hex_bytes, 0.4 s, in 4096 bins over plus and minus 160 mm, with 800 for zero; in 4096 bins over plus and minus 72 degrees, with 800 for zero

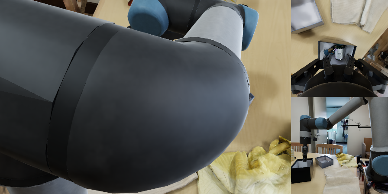R 14 659 545, -18 98 3, -93 -16 -33, 55. Camera 796, 1 86 51, 100 -1 0

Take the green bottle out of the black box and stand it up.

81A803B108008008005A5
